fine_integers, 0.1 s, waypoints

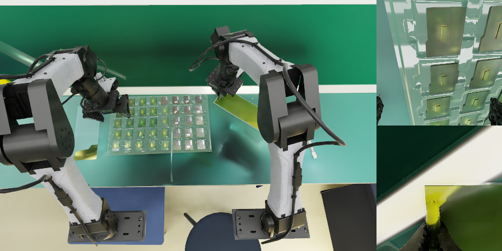R 415 -116 14, -2 1 -100, -59 -81 1, 9. L 331 240 27, -14 -21 -97, 3 -98 21, 94. Camera 25 11 722, 36 -1 -93, -2 -100 1
41501,-11599,1437,29875,-9673,-380,884,33109,23988,2662,29184,267,-2162,9400

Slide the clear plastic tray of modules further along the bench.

41609,-11581,1092,29998,-9370,-144,0,33109,23988,2662,29218,323,-2237,9400
